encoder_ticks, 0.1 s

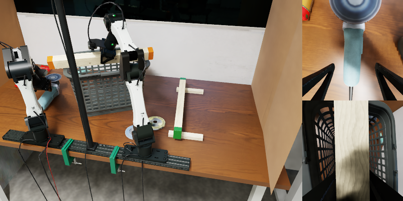R joints 33 117 140 -90 -21 -79, 329 36 312, 12 50 -86, 88 35 33, 38. L joints 32 85 52 -33 14 25, 301 400 104, 47 4 -88, 10 -99 1, 85. Camera -777 -413 853, 81 14 -56, 18 -98 1
2425,3375,3638,1024,1814,1154,38,2416,3014,2635,1673,2203,2327,85

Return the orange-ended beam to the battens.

2431,3303,3669,1006,1805,1160,0,2416,3014,2635,1673,2203,2327,86
